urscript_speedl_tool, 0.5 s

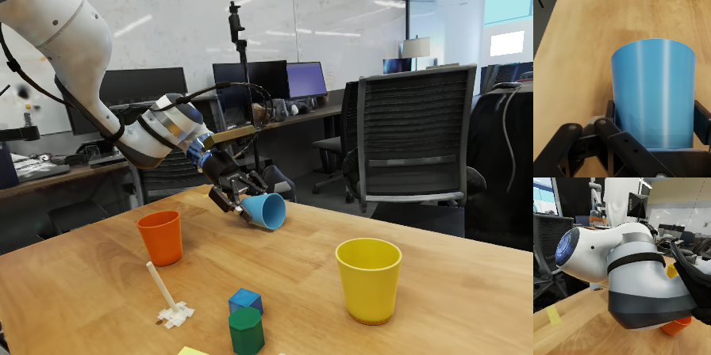R -47 262 657, 58 67 -47, -63 0 -78, 68. Camera 291, -3 27 96, 99 12 0

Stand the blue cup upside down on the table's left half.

speedl(in_tool([0.027, 0.013, -0.077, 0.02, -0.33, -0.02]), a=5)
rq_move(176)
